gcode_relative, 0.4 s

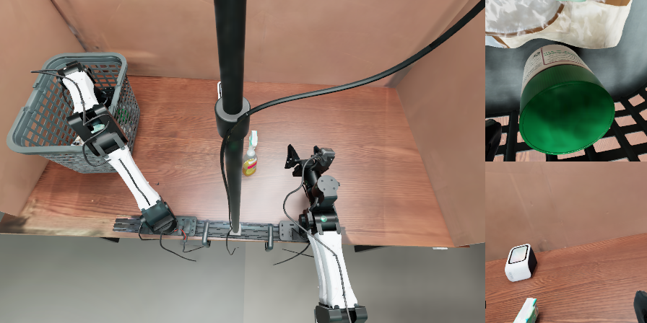R 244 -213 209, 99 17 0, 16 -94 -29, 99. L 427 516 129, 23 -5 -97, 97 11 22, 96. Camera -159 -11 880, 45 0 -89, 4 -100 2

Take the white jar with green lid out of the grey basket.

T1 G91 G1 X0.0 Y0.0 Z0.0 A0.0 B0.0 C0.0 S99.4
T2 G91 G1 X1.6 Y-1.0 Z-10.1 A0.1 B-0.2 C0.0 S96.2
